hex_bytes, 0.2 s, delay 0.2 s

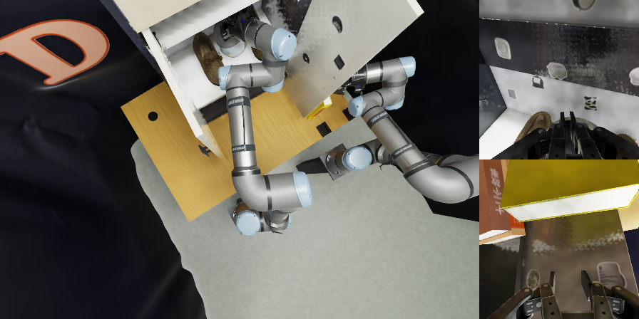R 357 932 419, -90 43 0, 0 0 -100, 42. L -63 751 573, -63 47 62, 69 -5 73, 10. Camera 1288, 0 100 8, 100 0 0

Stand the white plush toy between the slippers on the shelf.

8008008008008008008637EA7FF80D800800800FFE
